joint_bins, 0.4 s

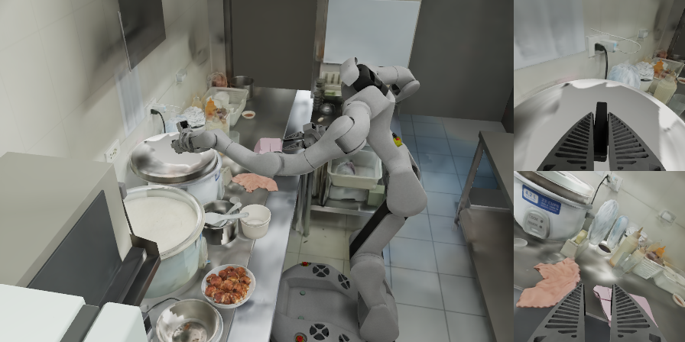R joints -134 -35 22 -128 14 5 -19, 285 -443 195, 87 -15 -47, 9 -89 45, 47. L joints 1 3 33 -60 -11 39 -31, 762 -139 334, 54 -68 -50, -78 -62 0, 23. Camera 134 1563 1402, 12 -82 -56, -99 -15 0

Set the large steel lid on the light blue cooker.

128 128 128 128 128 128 128 102 131 132 126 109 127 143 129 0
